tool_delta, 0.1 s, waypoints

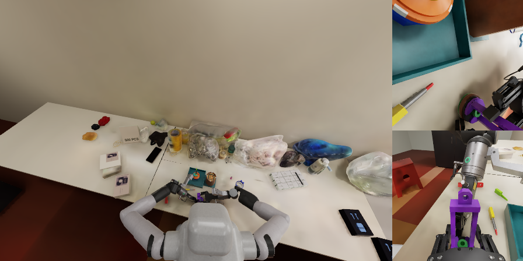R 55 1201 346, -95 31 -5, -5 1 100, 44. L 22 1258 338, 61 77 -19, 70 -64 -31, 0. Camera 1269, 2 76 65, 100 -2 0

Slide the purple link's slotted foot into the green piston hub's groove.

R498503500499500500489 L501501500500500500500
